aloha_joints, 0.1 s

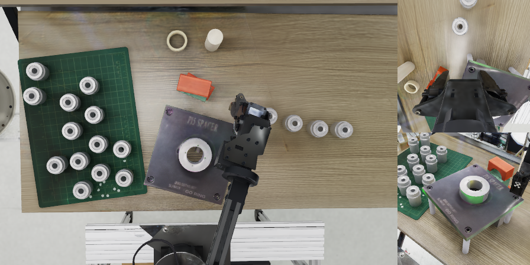R joints -20 5 16 2 69 67, 291 -102 119, 1 -1 -100, -100 -3 -1, 44. Camera 311 2 866, -5 -5 -100, -1 -100 5
[-0.357, 0.092, 0.273, 0.037, 1.201, 1.162, 0.86]

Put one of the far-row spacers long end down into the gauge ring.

[-0.460, 0.183, 0.203, 0.042, 1.187, 1.078, 0.86]
